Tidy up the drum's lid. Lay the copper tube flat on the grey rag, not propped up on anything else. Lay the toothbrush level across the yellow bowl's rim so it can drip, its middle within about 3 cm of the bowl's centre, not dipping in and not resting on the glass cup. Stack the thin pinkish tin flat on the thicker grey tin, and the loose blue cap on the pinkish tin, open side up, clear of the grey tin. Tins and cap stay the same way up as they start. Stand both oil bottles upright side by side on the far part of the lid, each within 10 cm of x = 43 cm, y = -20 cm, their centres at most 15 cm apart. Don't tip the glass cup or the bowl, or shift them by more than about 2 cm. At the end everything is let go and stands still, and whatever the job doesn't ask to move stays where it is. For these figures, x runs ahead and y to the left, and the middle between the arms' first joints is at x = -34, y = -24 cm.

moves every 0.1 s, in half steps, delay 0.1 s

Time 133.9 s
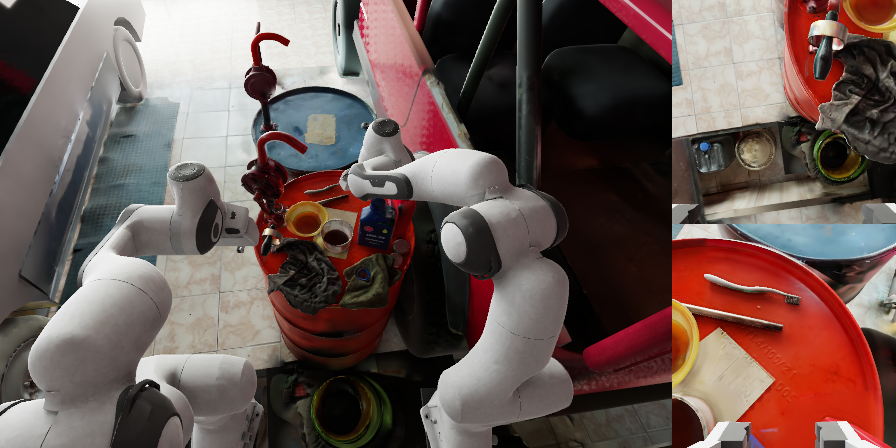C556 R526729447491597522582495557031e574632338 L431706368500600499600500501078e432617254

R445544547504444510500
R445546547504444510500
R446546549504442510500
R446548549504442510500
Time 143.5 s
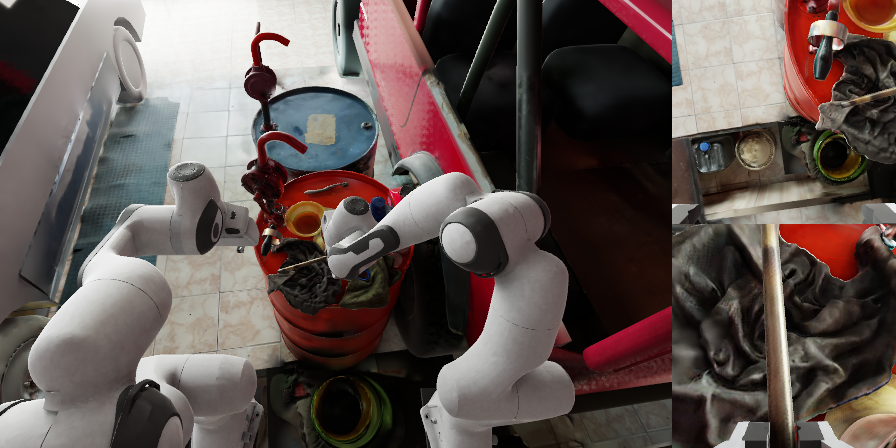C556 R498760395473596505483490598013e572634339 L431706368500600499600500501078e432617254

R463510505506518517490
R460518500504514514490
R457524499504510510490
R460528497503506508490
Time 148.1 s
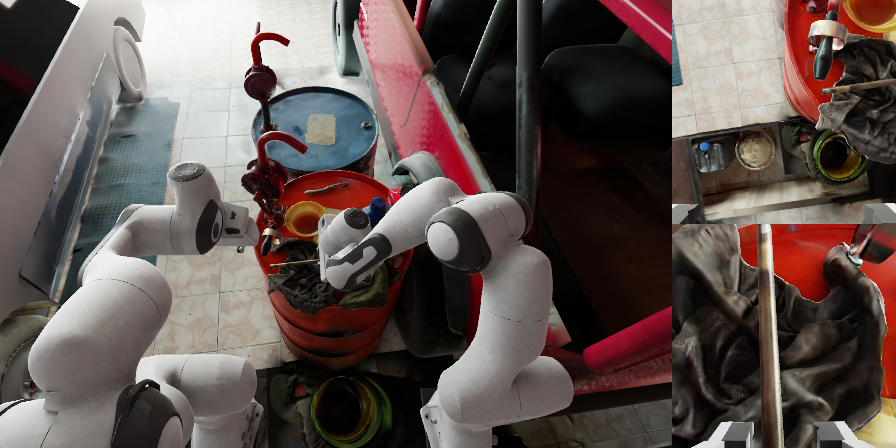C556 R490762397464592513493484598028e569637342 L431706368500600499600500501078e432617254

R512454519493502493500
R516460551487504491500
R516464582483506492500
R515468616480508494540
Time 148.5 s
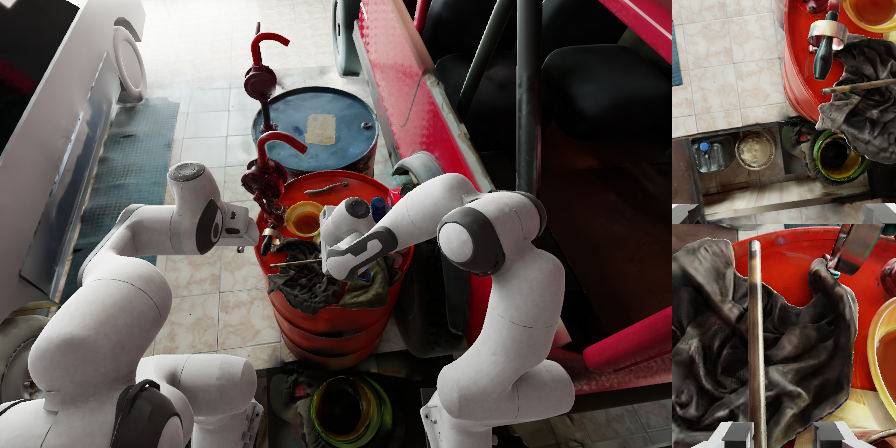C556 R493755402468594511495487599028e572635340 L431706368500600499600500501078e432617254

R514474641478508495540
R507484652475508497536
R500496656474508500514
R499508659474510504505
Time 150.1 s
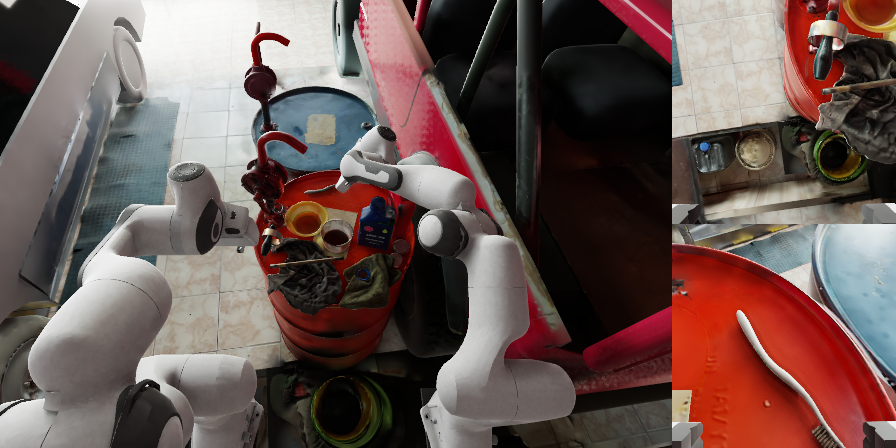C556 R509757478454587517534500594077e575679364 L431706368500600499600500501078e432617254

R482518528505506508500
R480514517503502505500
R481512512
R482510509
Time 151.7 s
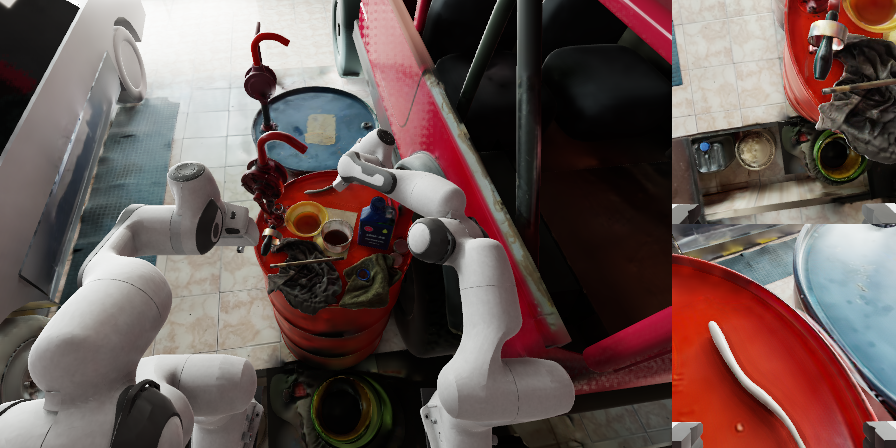C556 R507759482452585520537498593077e571686364 L431706368500600499600500501078e432617254

hold
hold
hold
hold
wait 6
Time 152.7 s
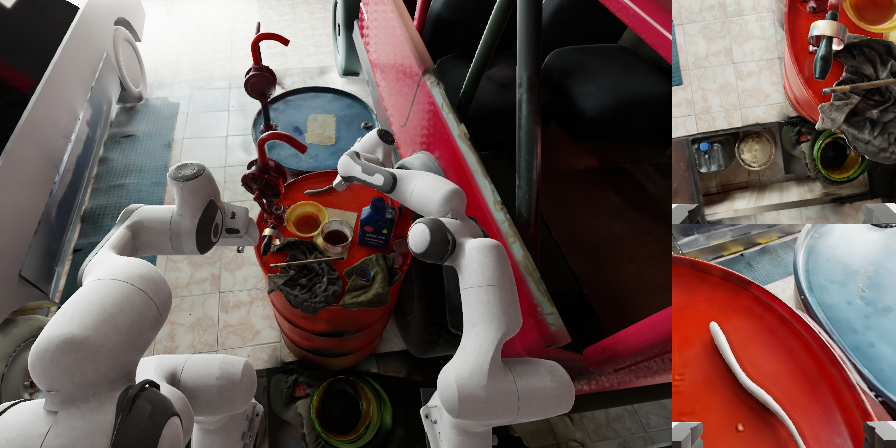C556 R507759482452585520536498593077e571686364 L431706368500600499600500501078e432617254

hold
hold
hold
hold
hold
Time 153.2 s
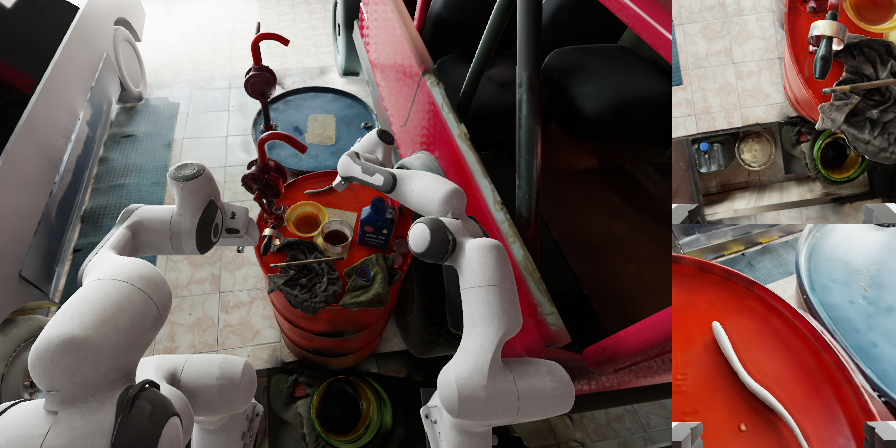C556 R507759481452585520536499593077e571686364 L431706368500600499600500501078e432617254

hold
hold
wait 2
Re474488493
Re446482487
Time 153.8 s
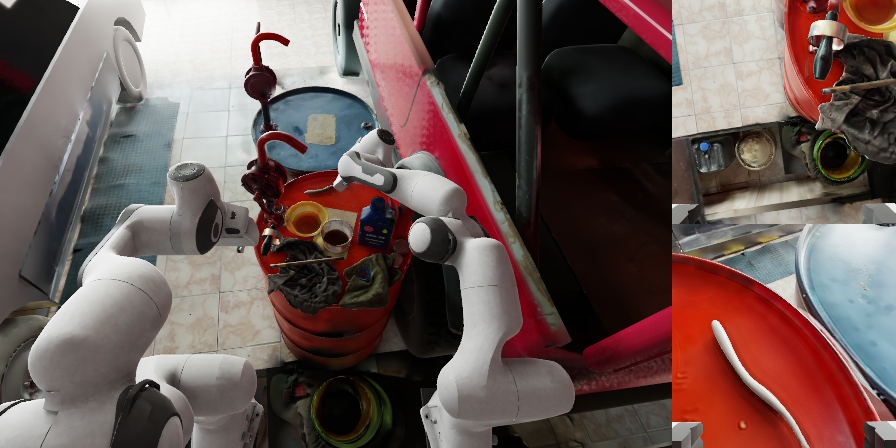C556 R507759481451585519537500593077e570685364 L431706368500600499600500501078e432617254

hold
R494494502504498495500
R491492501
hold
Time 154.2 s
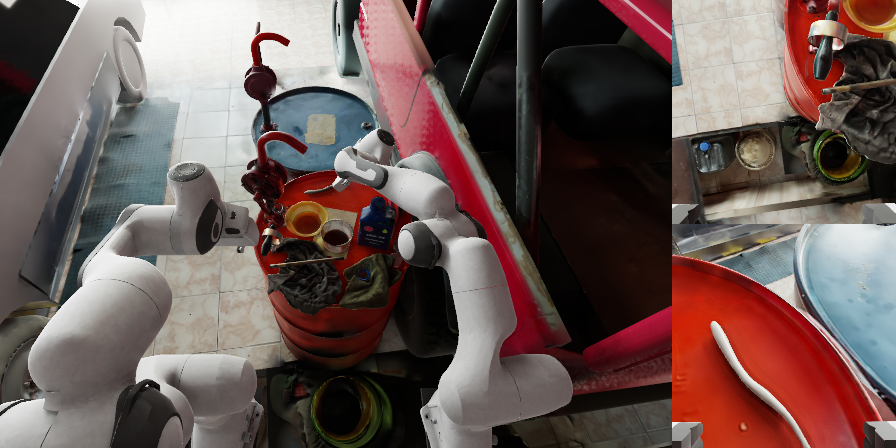C556 R506759481452585520537499593077e566683363 L431706368500600499600500501078e432617254

R509502504
R508502505
hold
R496498500
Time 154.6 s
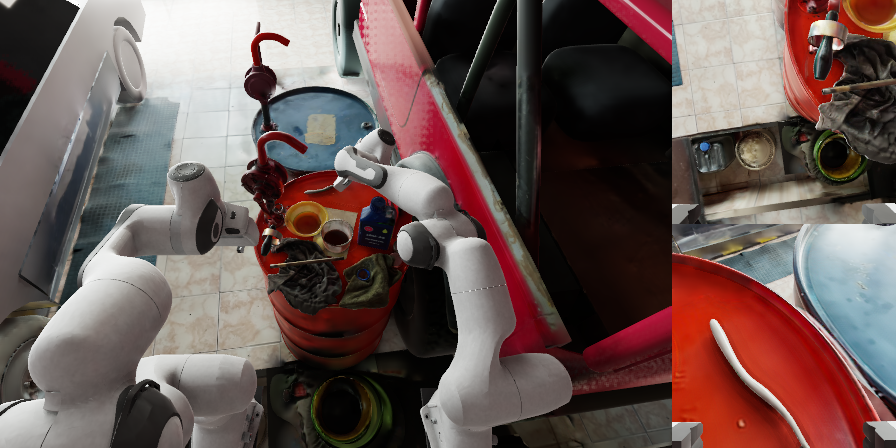C556 R508759482452585520537499593077e565683363 L431706368500600499600500501078e432617254

R493498500
R494498502
hold
hold
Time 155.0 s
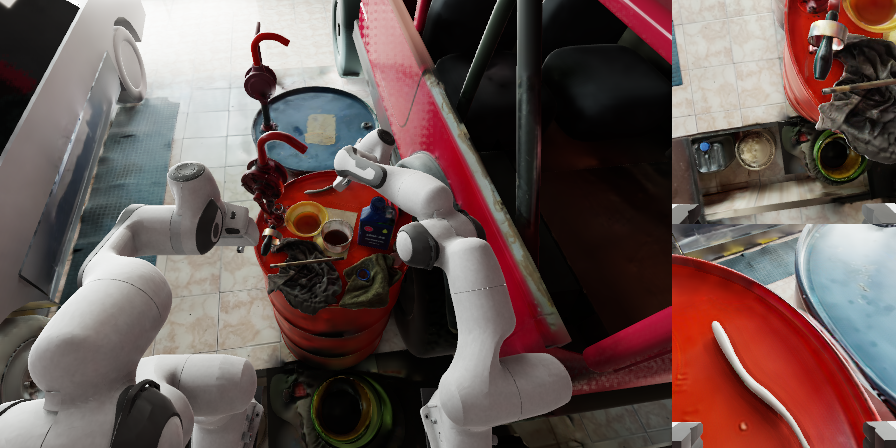C556 R507759481452585520537499593077e565683363 L431706368500600499600500501078e432617254

hold
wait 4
R507504496498496497500
R512506492497490492500
R519510488497486488500
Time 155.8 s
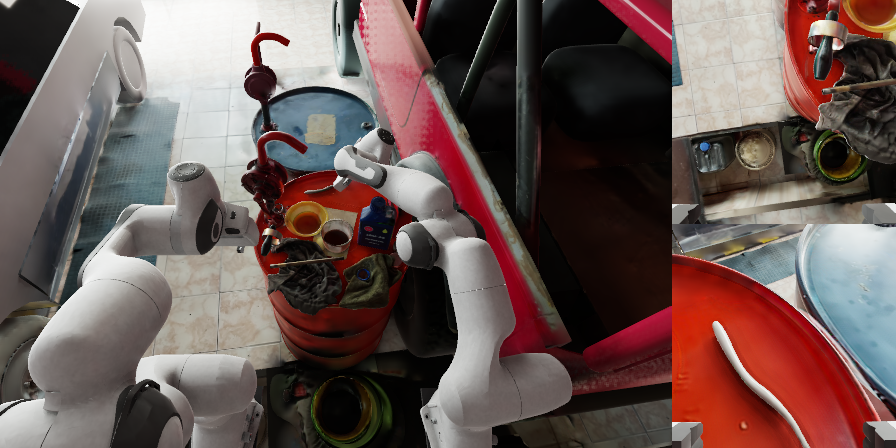C556 R507759481452586519535500594077e565683363 L431706368500600499600500501078e432617254

R523510488498482482500
R523516488498482482500
R519520488500482481500
R513534494500488486500
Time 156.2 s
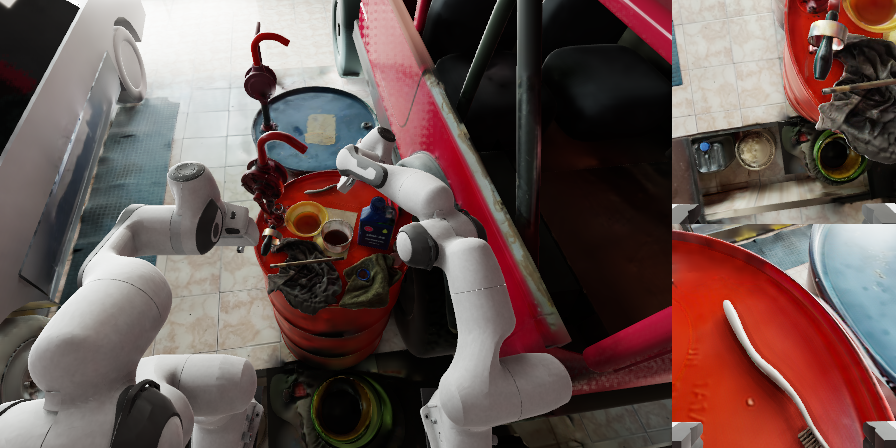C556 R510761479456589513528500596077e565684363 L431706368500600499600500501078e432617254

R507548500502492489500
R503560505503494493500
R502566506504496495500
R503558508504498495500
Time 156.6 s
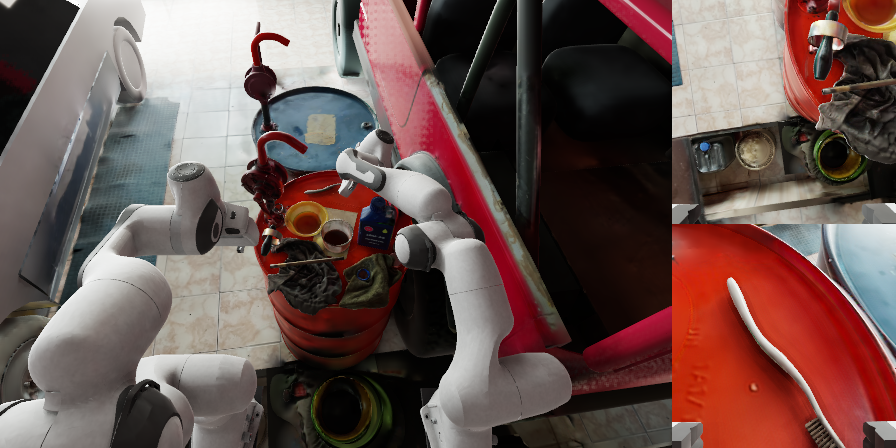C556 R511767478457590511526500597077e564687363 L431706368500600499600500501078e432617254

R501548509504498495500
R502530511504498495500
R503520508504498495500
R505512504504498495500
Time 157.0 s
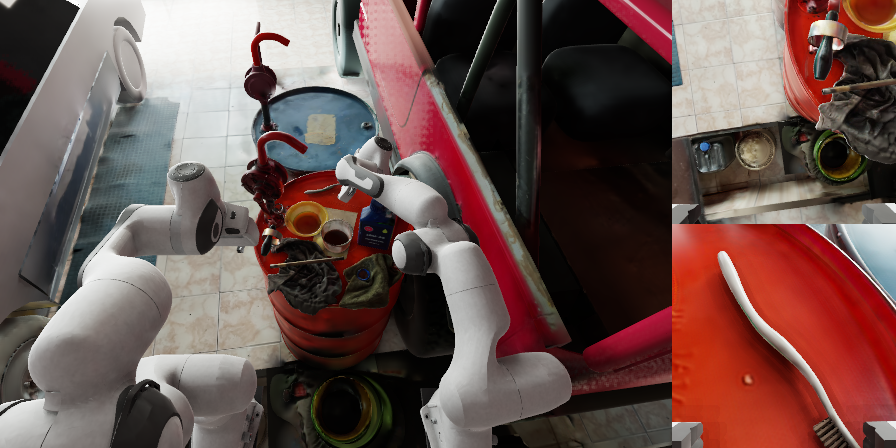C556 R510773478457590511526500597077e564693363 L431706368500600499600500501078e432617254

R507510503504498495500
R506508501504498495500
R506508501504498495500
R506508501504498495500
R506508501504498495500
R506508501504498495500
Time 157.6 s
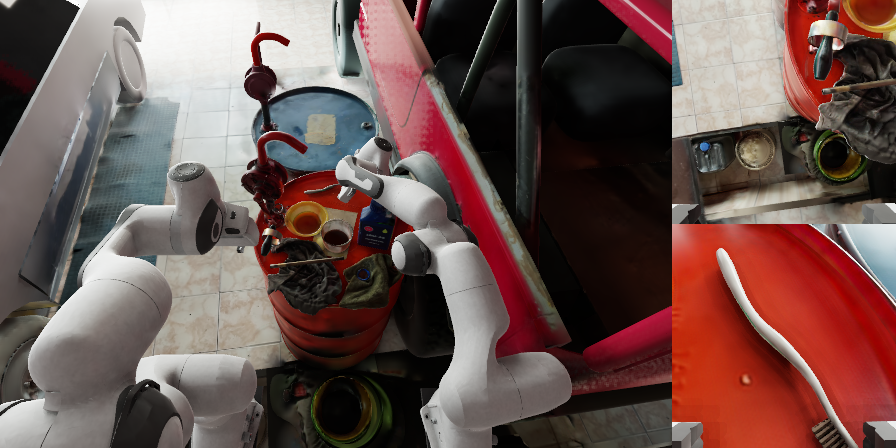C556 R511773478458590511525500597077e564694363 L431706368500600499600500501078e432617254

R504508502
R504506502
R501504502
hold
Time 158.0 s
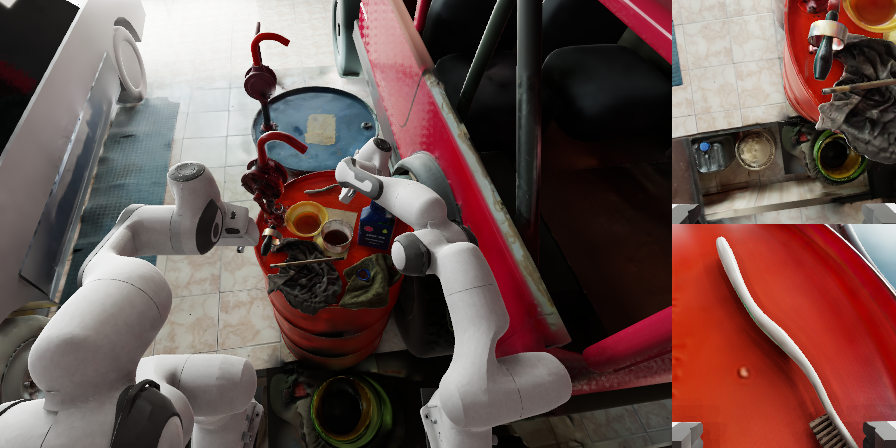C556 R511774478460591512524498597077e564694363 L431706368500600499600500501078e432617254

hold
hold
hold
R497496499
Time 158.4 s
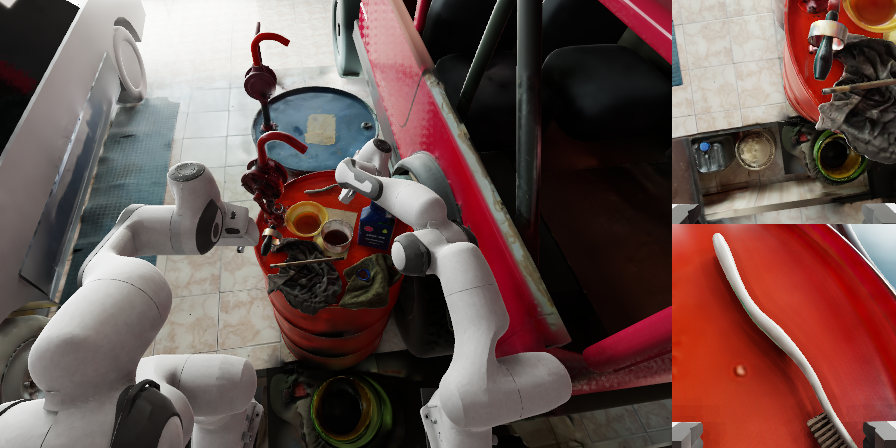C556 R511775479460591513525498597077e564694363 L431706368500600499600500501078e432617254

hold
hold
hold
hold
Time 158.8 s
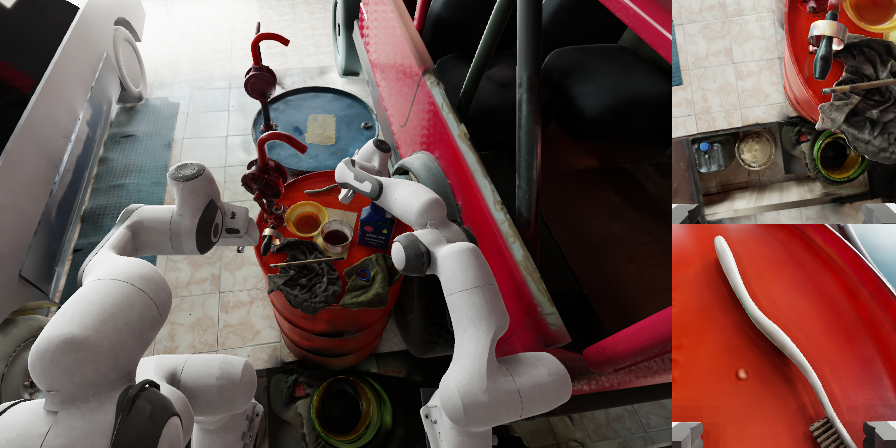C556 R511774479459590512525498597077e564694363 L431706368500600499600500501078e432617254

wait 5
R500500500
hold
hold
hold
R500502500500500500460
R500502500500500500460
R500502500500500500460
R500502500500500500460
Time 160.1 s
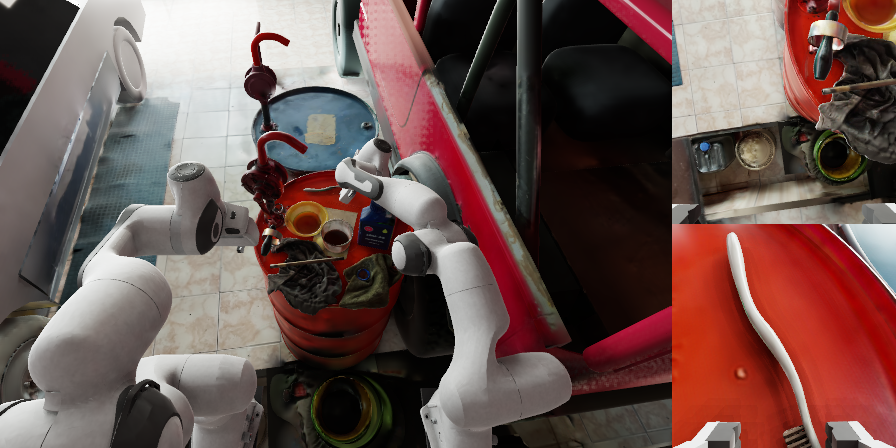C556 R511774479459590512525498597019e564694363 L431706368500600499600500501078e432617254

R500502500500500500482
R500502500500500500485
R500502500500500500485
R500502500500500500485
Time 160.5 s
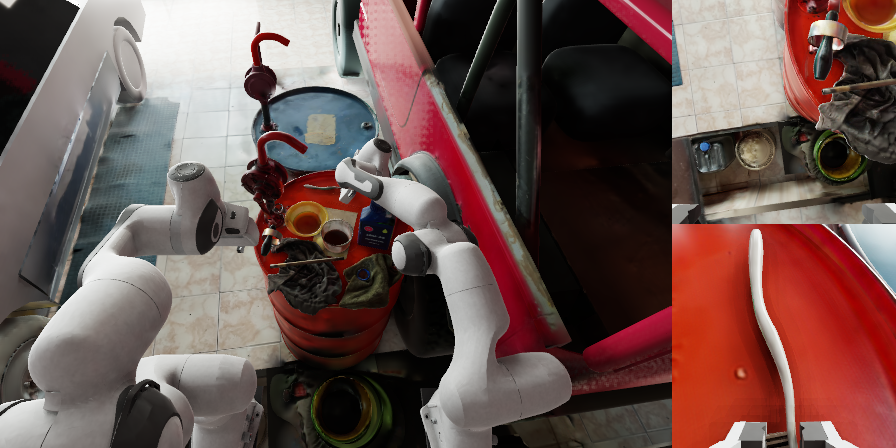C556 R511774479459590513525498597016e564693363 L431706368500600499600500501078e432617254

R506494487
R513488475
R513472473
R513458473
R509430477
R507410481
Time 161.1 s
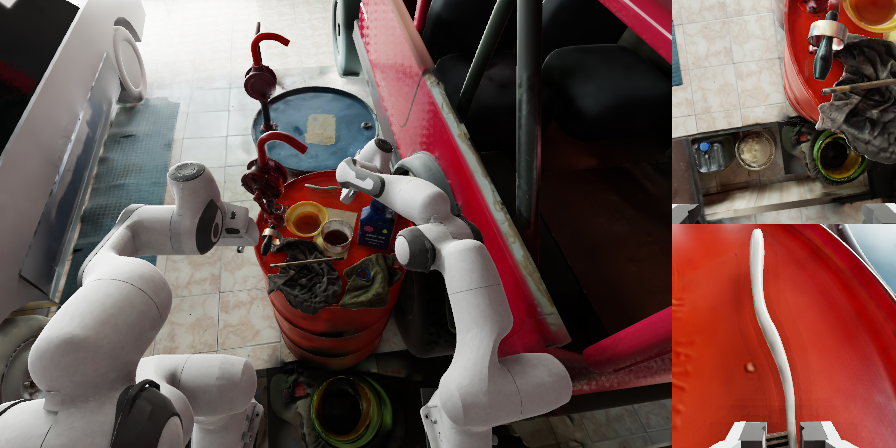C556 R512771477460591513525498597016e565686363 L431706368500600499600500501078e432617254

R505410485
R506418484
R505448482
R507474481
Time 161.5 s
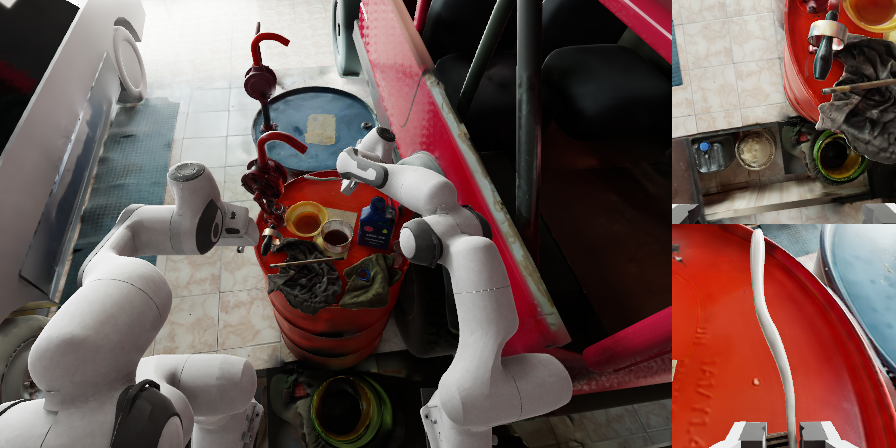C556 R512758477460590515524495597016e566677362 L431706368500600499600500501078e432617254

R507492481494500502490
R506500484494500502490
R505500485
R502496489
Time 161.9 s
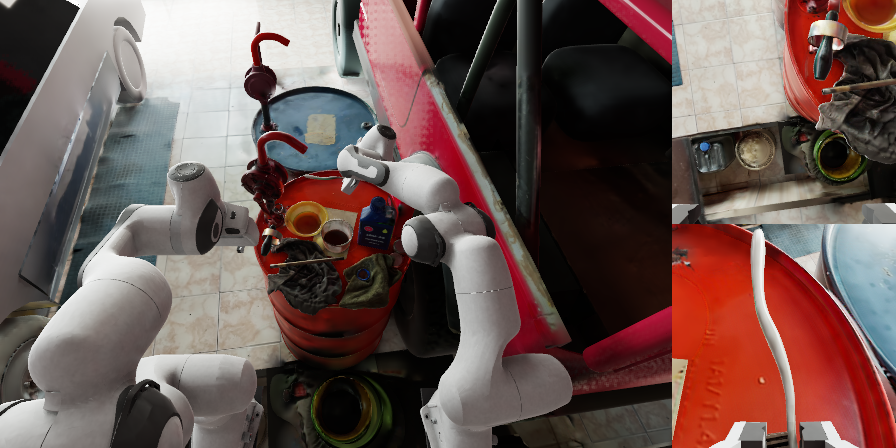C556 R513758476460591513524497597015e567674362 L431706368500600499600500501078e432617254

R500492493
R500492496
R499494498
hold
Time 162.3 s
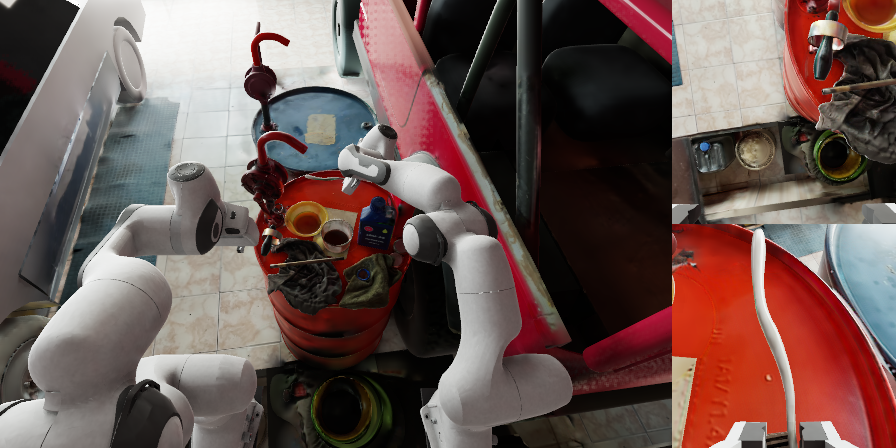C556 R513757475459591512525498597015e567673361 L431706368500600499600500501078e432617254

hold
R499504503
R499504503
R500504504
R500504504
R500504504
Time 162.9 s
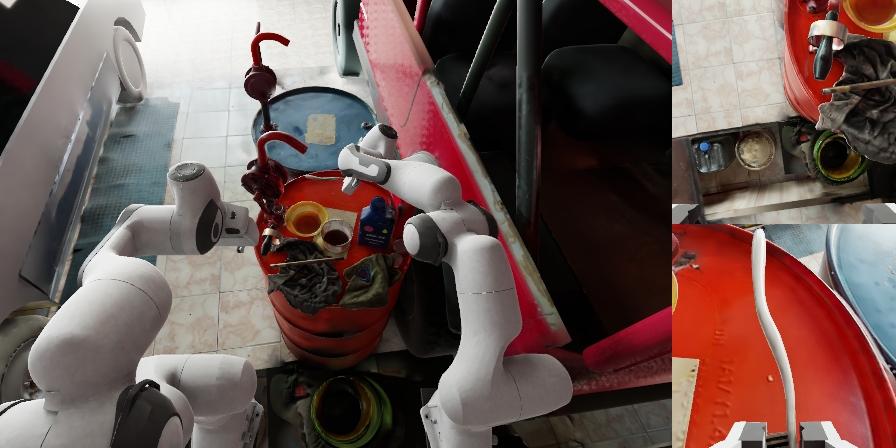C556 R513757475459591512524498597015e567673361 L431706368500600499600500501078e432617254

R499504503
R499504503
R499504503
R499502503
R499502503
R499502503
R498500504
R499500506
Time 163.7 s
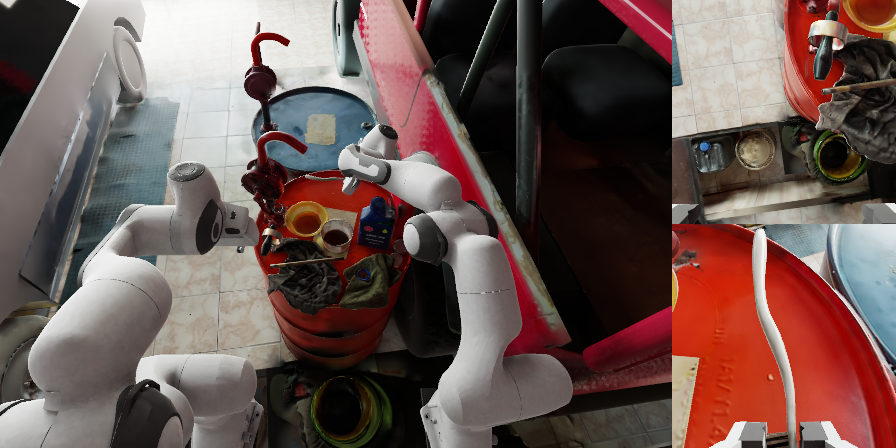C556 R513757475459591512524498597015e567673361 L431706368500600499600500501078e432617254

R499498506
R499498506
R499500503
hold
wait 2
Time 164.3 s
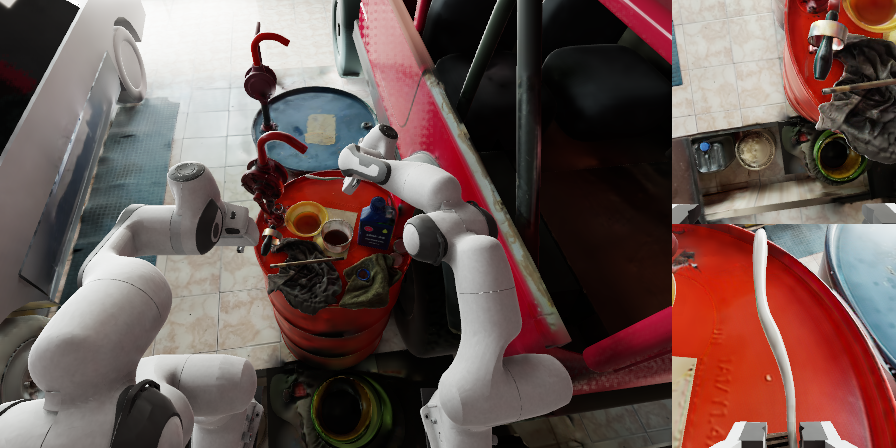C556 R513757475459590512524498597015e567673361 L431706368500600499600500501078e432617254

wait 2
R493498493500494500490
R489498486498490501490
R479498471497478499490
R472498456496468500490
R465496444494458499490
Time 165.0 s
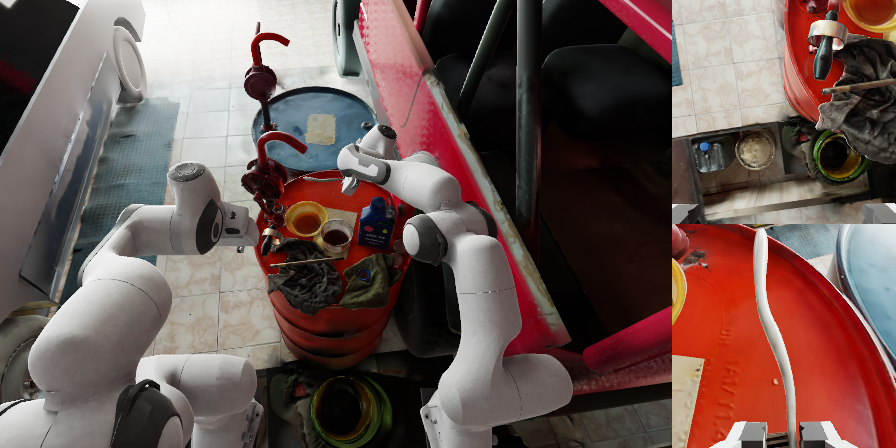C556 R511757472458590508516498599015e567673361 L431706368500600499600500501078e432617254

R464494435494452499490
R466496432495450496490
R469496429496450493490
R472500430496450490490
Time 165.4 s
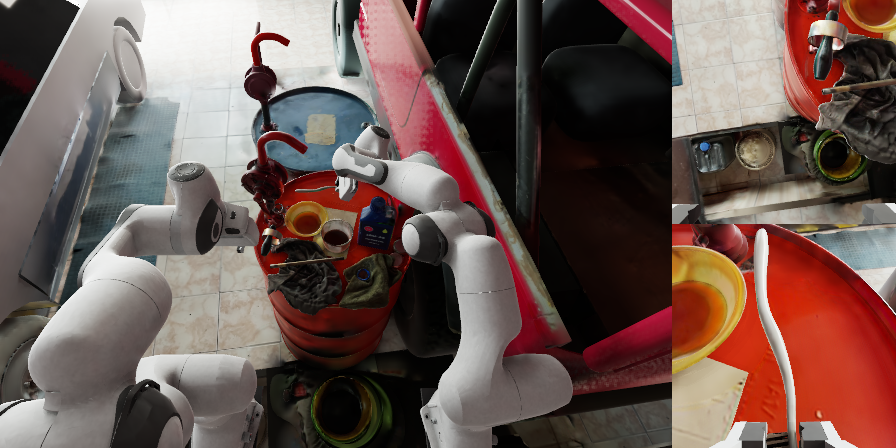C556 R503758464456590496492501600015e566673361 L431706368500600499600500501078e432617254

R475502431497452488490
R474502433499456487490
R475502438500460488490
R474498443499464491490
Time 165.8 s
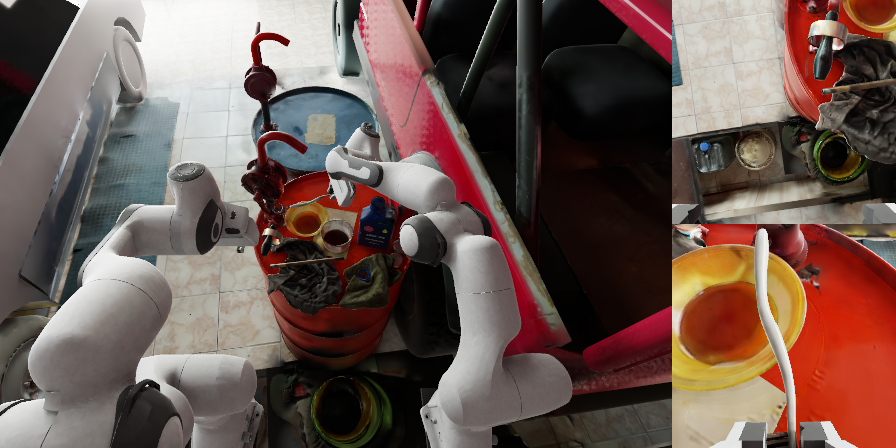C556 R498759456460590485470502595015e564673361 L431706368500600499600500501078e432617254

R475496445498468494490
R481498451500474496490
R484502456500478496490
R494510464500482496490
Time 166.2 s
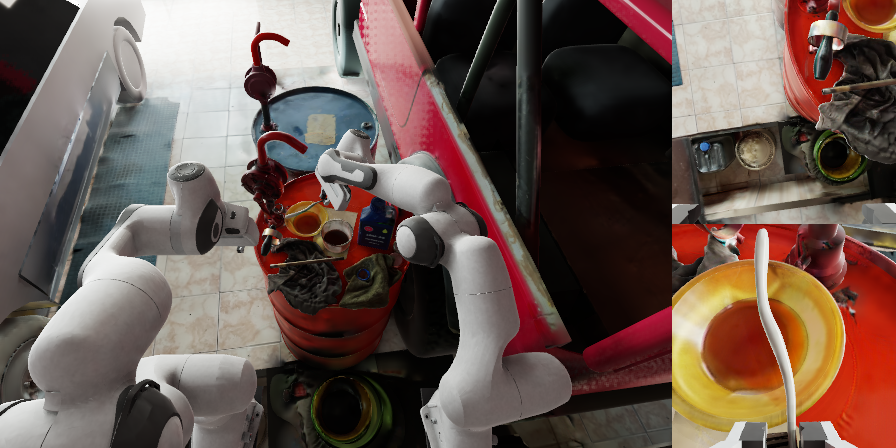C556 R492760451461590480458502591015e562673360 L431706368500600499600500501078e432617254

R500516469498486494490
R505516478500492493490
R506516484500494493490
R508514486500496493490
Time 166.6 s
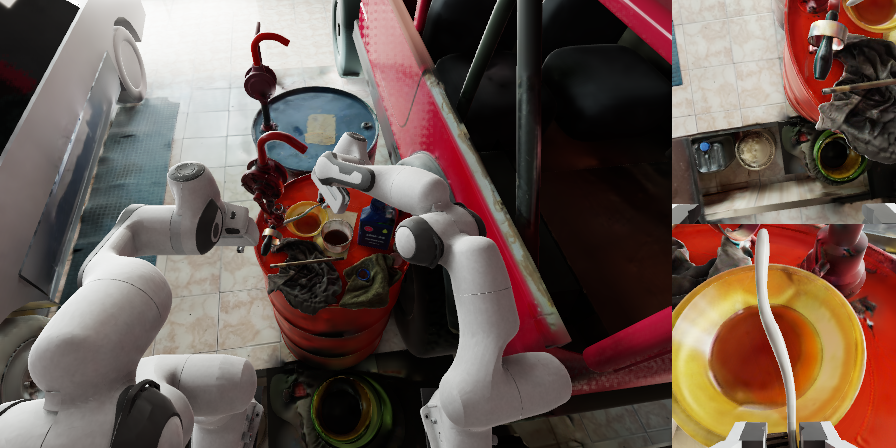C556 R491761449462590478454502589015e562673360 L431706368500600499600500501078e432617254

R507512489501496494490
R507510489501496494490
R506508491501496494490
R506506491501498494490
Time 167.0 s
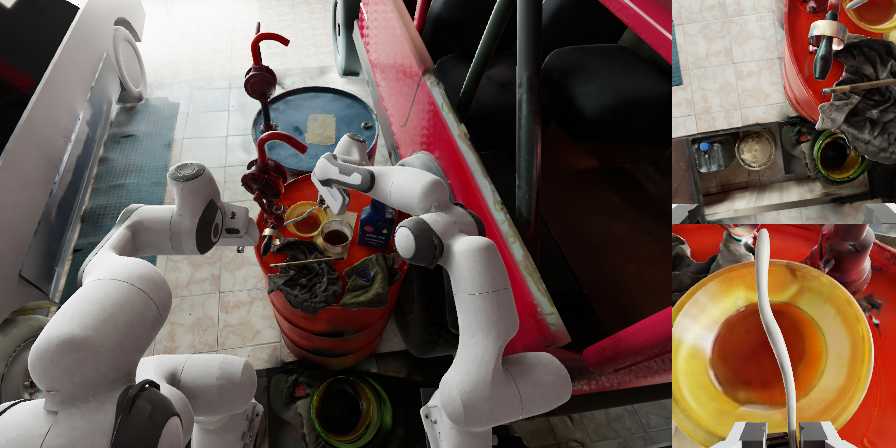C556 R491762448462590477454503589015e562673360 L431706368500600499600500501078e432617254

R506504491501498494490
R506504491501498494490
R506504491501498494490
R506504491
R505502492
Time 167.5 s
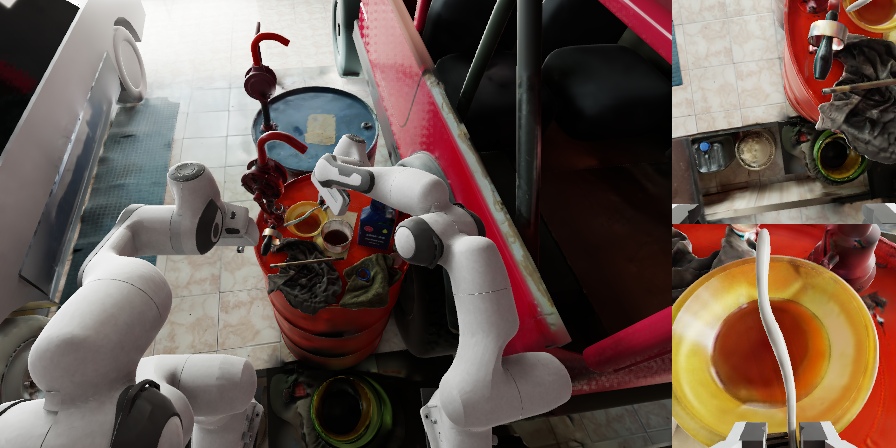C556 R492763448463590477452503588015e562673360 L431706368500600499600500501078e432617254

R504498495
R503496498
R503494501
R503494501
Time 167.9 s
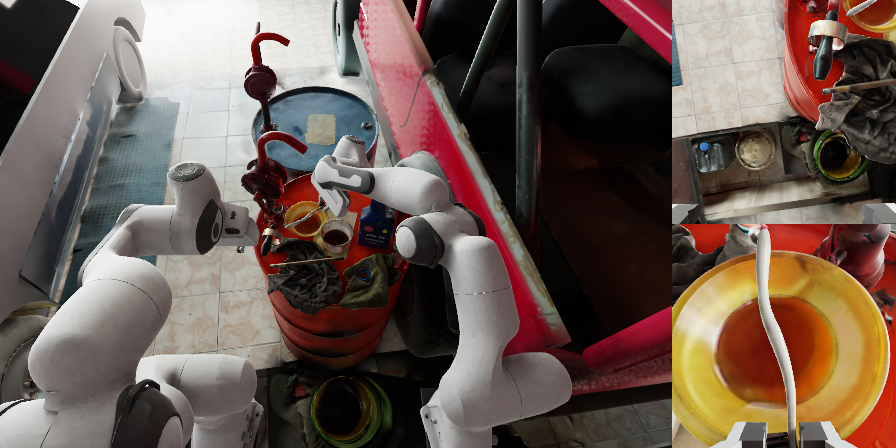C556 R492764447464590477452503588015e562673360 L431706368500600499600500501078e432617254

R500494500
hold
hold
hold
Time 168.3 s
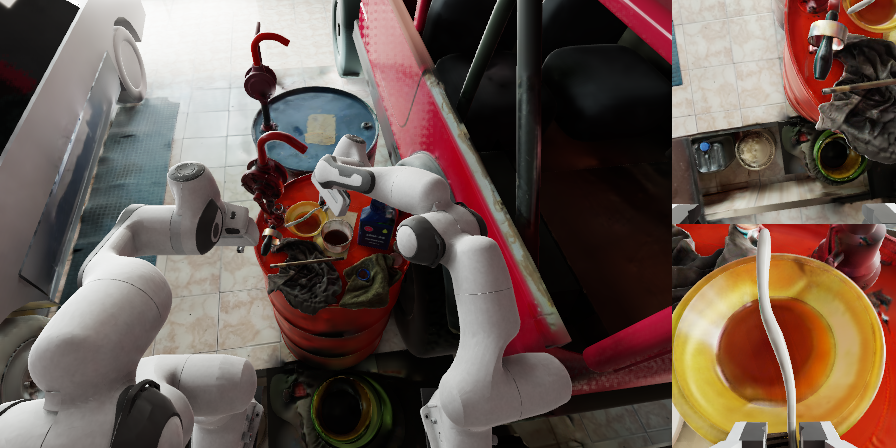C556 R492763447464591477453503588015e562672360 L431706368500600499600500501078e432617254

hold
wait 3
R501502502500500500518
R499502503500500500518
R499502503500500500517
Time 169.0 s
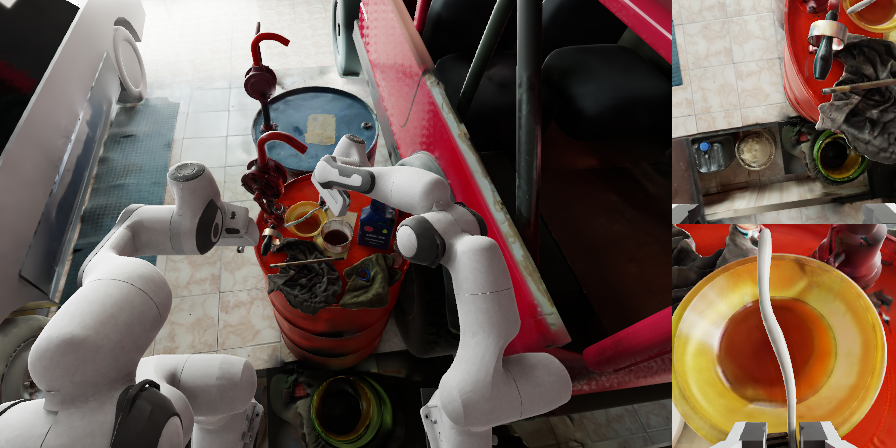C556 R492763447464591477453503588032e562672360 L431706368500600499600500501078e432617254

R499502503
R499502503
R499502503
R499502503
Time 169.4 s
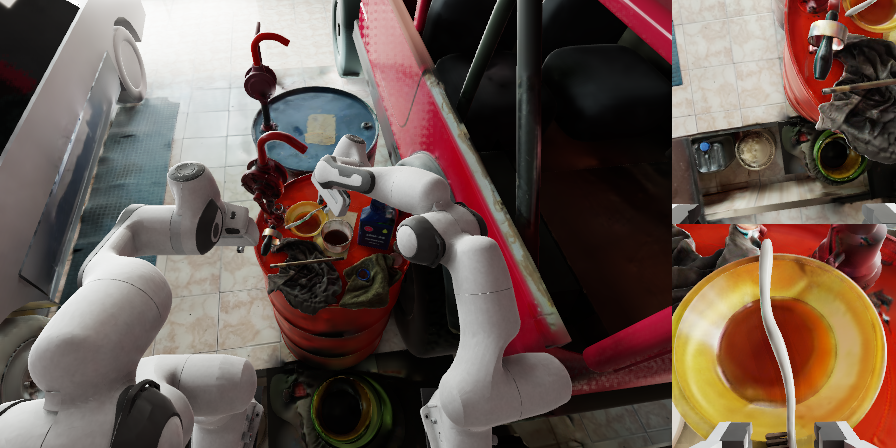C556 R492763447464591477453503588030e562672360 L431706368500600499600500501078e432617254

R499502503
R499484503
R498466501
R500450500
R501436497
R507436493497506499500
R512442485497512499500
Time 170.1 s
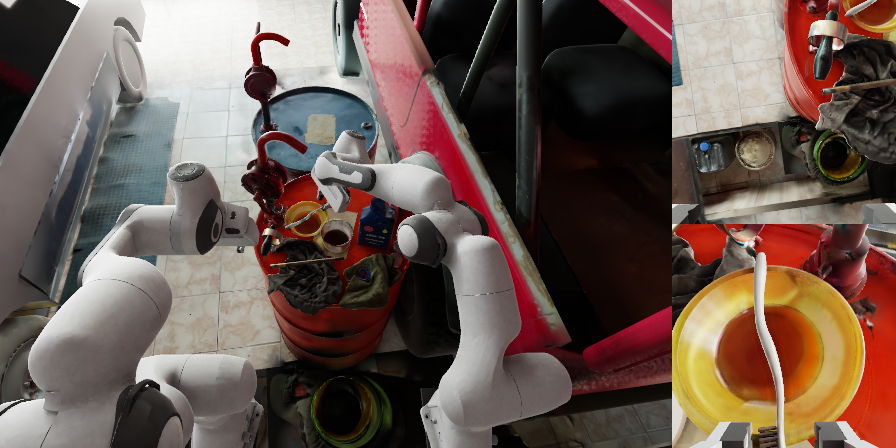C556 R492756449464591480454501589030e563669359 L431706368500600499600500501078e432617254

R524448478497524502500
R533450474496534505500
R542450469497544507500
R547448466498548508500
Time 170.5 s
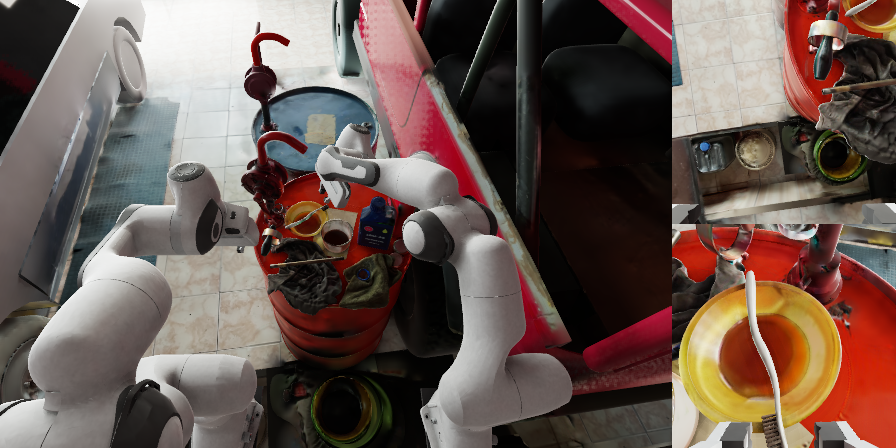C556 R494750450461591486468500595030e565661357 L431706368500600499600500501078e432617254

R550448459498552508538
R550448456500554507538
R552450455499556506523
R551450453500556504500
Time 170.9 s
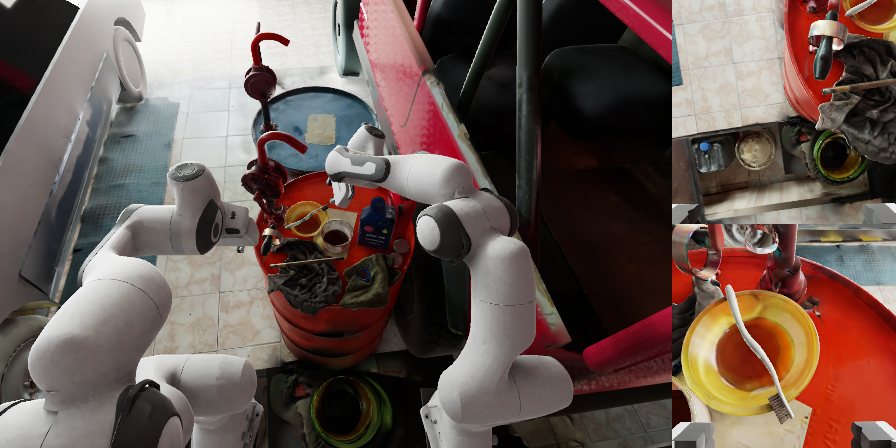C556 R500743449455589499494498600070e569650352 L431706368500600499600500501078e432617254

R552452455500556504500
R555452456500556504500
R557454459499556503500
R561454461499556503500
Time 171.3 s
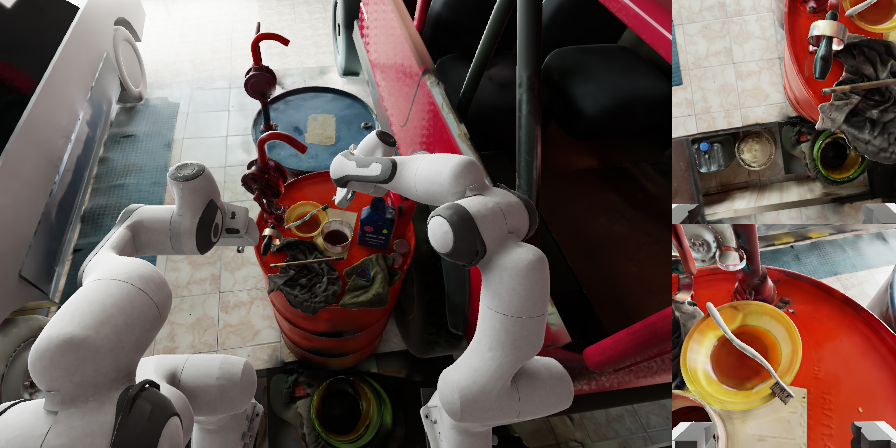C556 R505737446455588513521497598065e571640345 L431706368500600499600500501078e432617254

R559454462500558500500
R557454464500558500500
R555454463500558500500
R553454464501558502500
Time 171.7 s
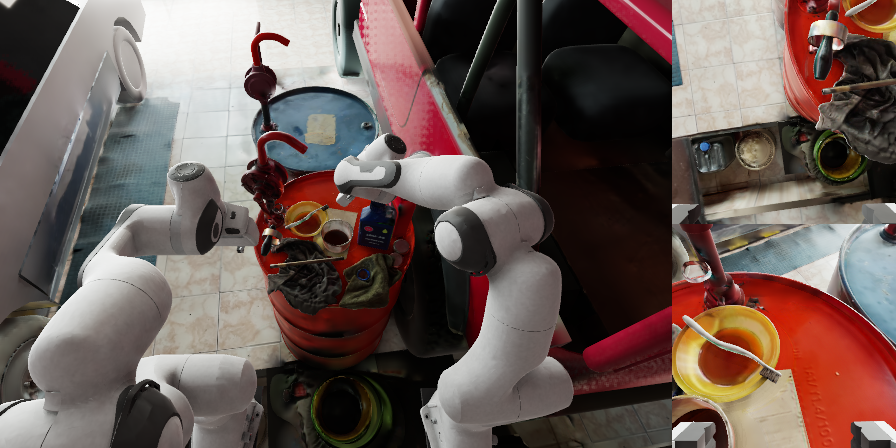C556 R512731444460588525547496588065e571632337 L431706368500600499600500501078e432617254

R553456464501558502500
R556458465501558502500
R556460465501558502500
R556460465500558500500
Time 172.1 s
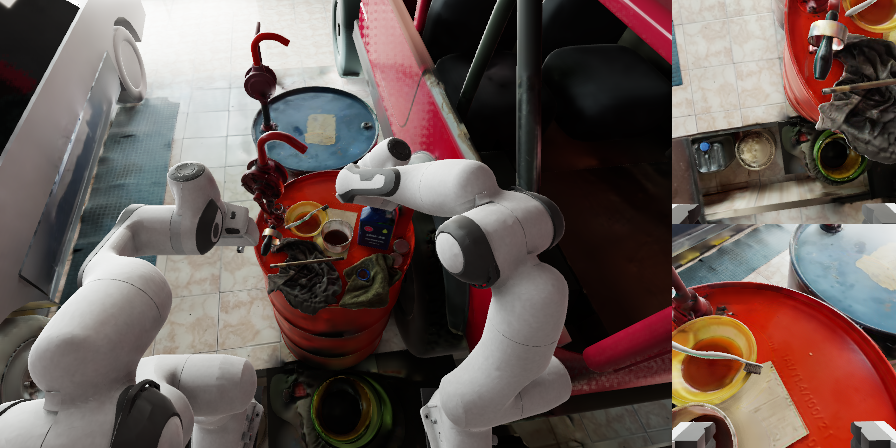C556 R518725442468587537570496571065e569627330 L431706368500600499600500501078e432617254

R556462465500556500500
R554464466502556499500
R555466467503556501500
R555468467501558502500
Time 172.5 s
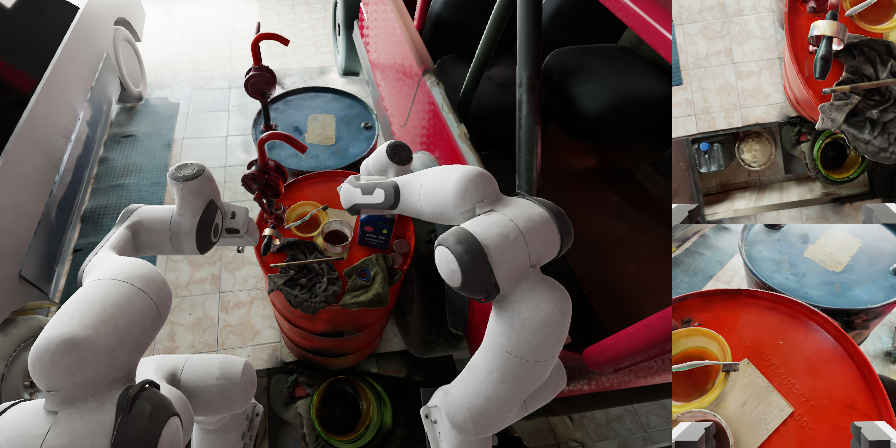C556 R525720439480587545587495549065e567623323 L431706368500600499600500501078e432617254

R557470466502558503500
R557472466502558503500
R557478466502558506500
R558482468502556506500
